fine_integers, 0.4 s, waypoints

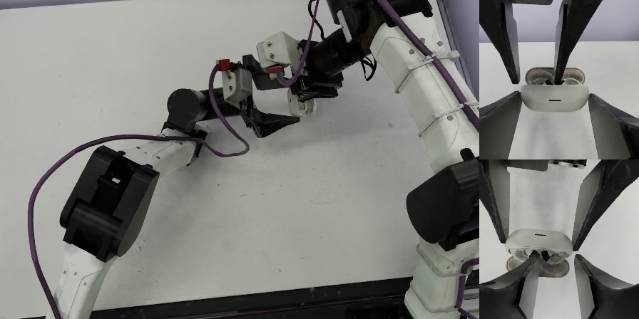R 441 -162 139, 3 53 -85, 99 8 8, 34. L 425 -144 120, -4 -97 22, -100 4 0, 68. Camera 135 -11 771, 27 -3 -96, -11 -99 0
44108,-16204,13880,-18273,-20283,-6063,3366,42450,-14371,12015,10116,-10613,12756,6817

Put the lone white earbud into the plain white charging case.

43719,-18194,16269,-18007,-19988,-6318,3290,42450,-14371,12015,10131,-10605,12749,2746
